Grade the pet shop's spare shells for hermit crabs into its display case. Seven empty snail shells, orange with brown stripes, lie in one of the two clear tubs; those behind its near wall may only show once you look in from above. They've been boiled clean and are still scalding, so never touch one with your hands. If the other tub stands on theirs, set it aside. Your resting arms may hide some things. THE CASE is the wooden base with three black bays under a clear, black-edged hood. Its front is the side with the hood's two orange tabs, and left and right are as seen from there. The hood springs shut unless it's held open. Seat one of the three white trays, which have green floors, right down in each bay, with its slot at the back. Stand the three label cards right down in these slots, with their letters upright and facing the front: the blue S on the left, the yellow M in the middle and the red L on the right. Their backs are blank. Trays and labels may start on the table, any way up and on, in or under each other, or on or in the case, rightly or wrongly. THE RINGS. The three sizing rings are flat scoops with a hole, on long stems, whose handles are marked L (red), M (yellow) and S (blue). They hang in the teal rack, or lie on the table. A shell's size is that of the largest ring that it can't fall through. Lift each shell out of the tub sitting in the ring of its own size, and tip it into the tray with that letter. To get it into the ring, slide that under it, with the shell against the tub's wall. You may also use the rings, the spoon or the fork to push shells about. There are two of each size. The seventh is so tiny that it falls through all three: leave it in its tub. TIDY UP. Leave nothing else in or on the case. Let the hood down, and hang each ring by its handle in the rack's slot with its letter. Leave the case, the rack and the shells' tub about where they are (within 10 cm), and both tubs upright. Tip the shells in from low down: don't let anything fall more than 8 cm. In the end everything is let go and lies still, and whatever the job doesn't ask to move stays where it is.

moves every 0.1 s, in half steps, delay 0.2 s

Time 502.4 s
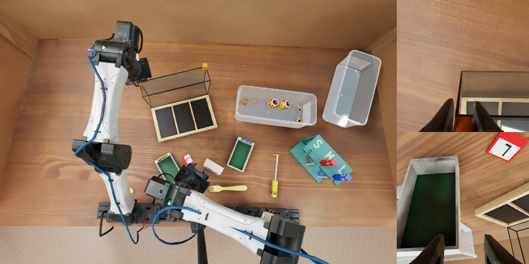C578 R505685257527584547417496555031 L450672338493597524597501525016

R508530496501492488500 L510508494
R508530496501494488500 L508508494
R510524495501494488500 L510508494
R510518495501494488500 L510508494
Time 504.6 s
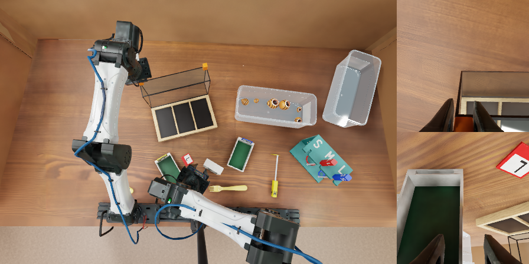C578 R506694257530582549414500552031 L450672338493597524597501525016

R513516515 L510508494
R511514515 L510508494
R511514515 L510508494
R511514515 L510508494
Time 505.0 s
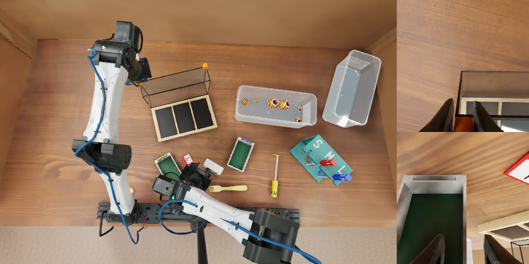C578 R508698259530582549414500552031 L450672338493597524597501525016

R507514512500500500500 L510508494
R505514510500498500500 L510508494
R502510508 L510508494
R504504506 L510508494
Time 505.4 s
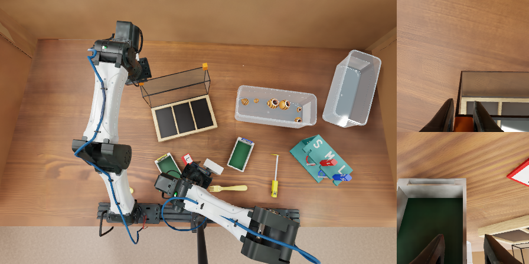C578 R509700260529582549414500551031 L450672338493597524597501525016

R504502506 L510508494
R504500506 L510508494
R502500506 L510508494
R502498508 L510508494
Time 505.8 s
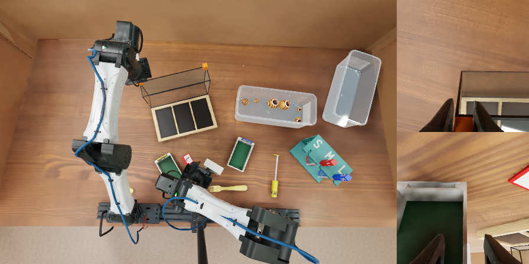C578 R509701260529582549413501550031 L450672338493597524597501525016

R502498506 L510508494
R500498506 L508508494
R498500502 L510508494
R498498502 L510508494
L510508494
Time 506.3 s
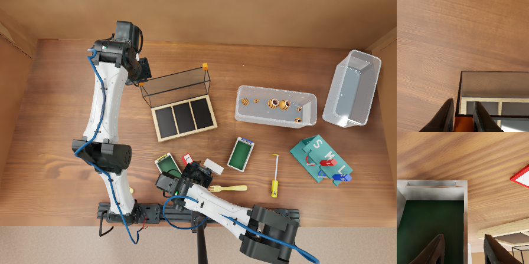C578 R509701261529582549414501551031 L450672338493597524597501525016

L510508494
L510508494
R498498500500500502470 L510508494
R498498500500500500470 L510508494
R498500500500500500490 L510508494
L510508494
L510508494
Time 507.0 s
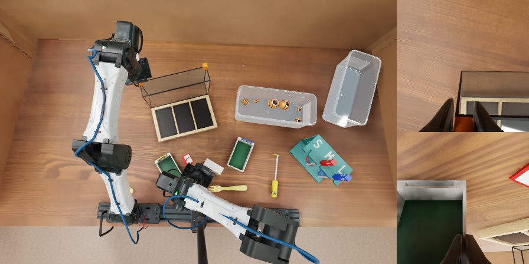C578 R509701261529582549414500551003 L450672338493597524597501525016

L510508494
L510508494
L508508494
L508508494
L510508494
L510508494
L510508494
L510508494
L510508494
L510508494
L510508494
L510508494
L510508494
L510508494
R490482505500500504498 L508508494
R480464507502500508498 L510508494
R486436505502500508498 L510508494
R500418500500500504498 L510508494
R506408504503506510498 L510508494
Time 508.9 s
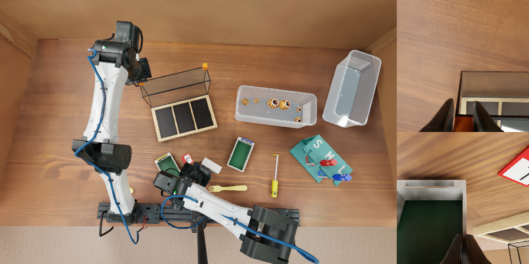C578 R507698262529582550414499551003 L450672338493597524597501525016

R503404512505512520498 L510508494
R507416524507524528498 L508508494
R511430527508532534498 L510508494
R512438531510538538498 L510508494
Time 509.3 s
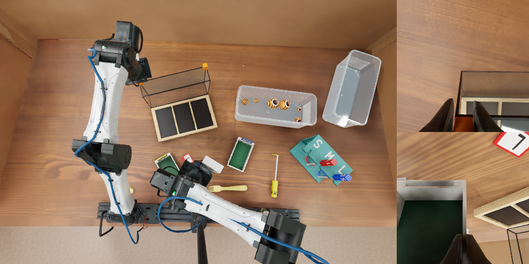C578 R508687263528583549415498553003 L450672338493597524597501525016

R510440530510540540498 L510508494
R508446532510542542498 L510508494
R508452532510542544498 L510508494
R506462532510542544498 L510508494
